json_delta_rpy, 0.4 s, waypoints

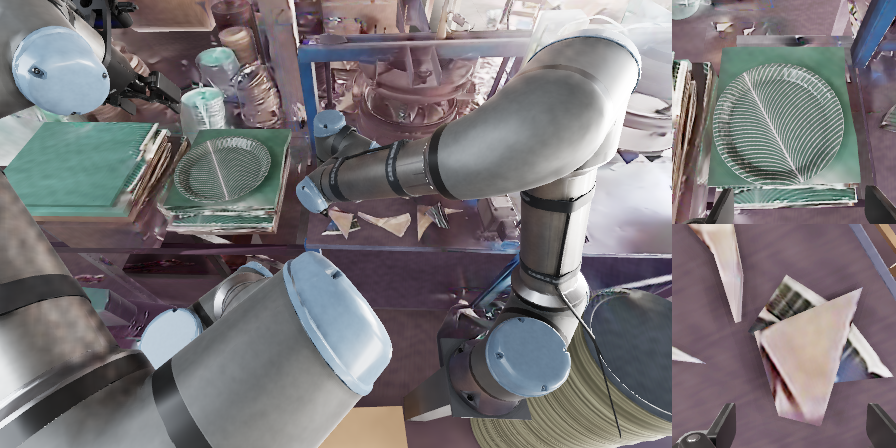R 467 44 22, 0 0 -100, -82 57 0, 87. L 381 374 422, 49 -1 -87, 0 -100 1, 88. Camera -130 -6 760, 58 5 -81, 4 -100 -3

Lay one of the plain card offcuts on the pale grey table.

{"right": {"position": {"x": -3.8, "y": -3.2, "z": -33.2}, "rotation": {"roll": 0.2, "pitch": 0.0, "yaw": -0.8}, "grip": 0.78}}
